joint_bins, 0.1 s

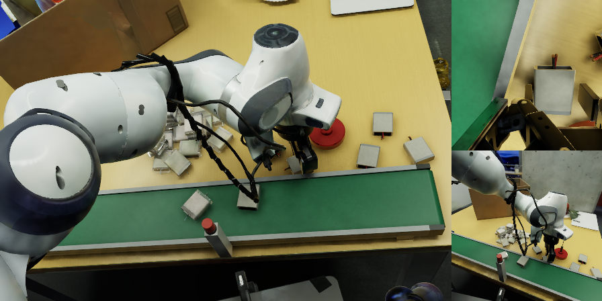R joints 20 68 -46 -93 56 129 26, 595 -228 14, -10 -2 -100, 96 25 -10, 54. Camera 109 -225 871, 53 16 -84, -6 -97 -22

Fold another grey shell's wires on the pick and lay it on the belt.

127 128 128 129 128 128 128 145
